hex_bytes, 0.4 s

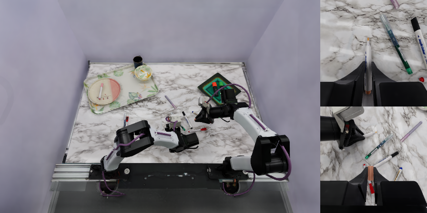R 204 839 409, -85 51 12, 15 2 99, 11. L 68 947 392, -17 50 85, 98 1 20, 13. Camera 966, 1 87 50, 100 -1 0

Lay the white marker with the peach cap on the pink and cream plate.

800800800800800800FFF9377FA7527FF7FF7F8FFF
